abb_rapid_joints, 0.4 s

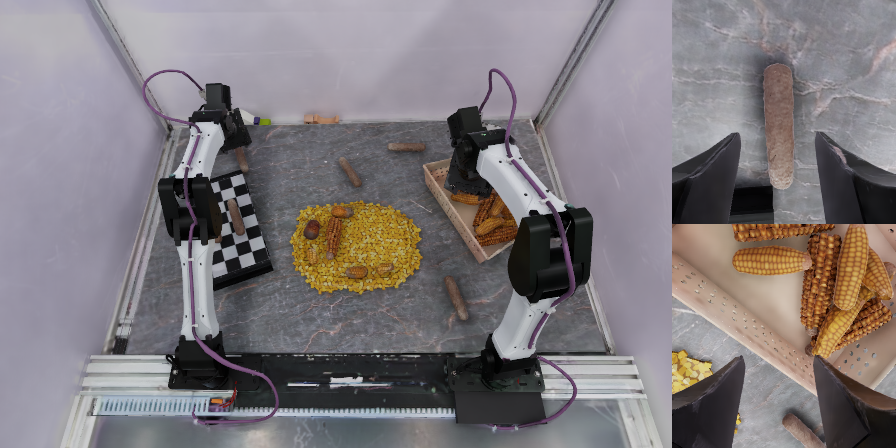R joints 10 106 89 -54 22 28, 397 -280 137, 38 -30 -87, -40 -91 14, 51. L joints 1 149 137 -42 -7 -17, 615 331 61, 58 14 -80, 34 -94 8, 51. Camera -153 0 959, 49 4 -87, 1 -100 -4
T_ROB_R: MoveAbsJ [9.9,105.7,89.0,-53.6,21.8,28.3], vmax, fine, tool0;
T_ROB_R: g_MoveTo 50.9;
T_ROB_L: MoveAbsJ [1.4,148.8,137.3,-42.2,-7.4,-17.5], vmax, fine, tool0;
T_ROB_L: g_MoveTo 51.0;

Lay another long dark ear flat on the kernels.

T_ROB_R: MoveAbsJ [4.8,109.6,87.4,-49.8,24.3,24.8], vmax, fine, tool0;
T_ROB_R: g_MoveTo 51.7;
T_ROB_L: g_MoveTo 51.5;
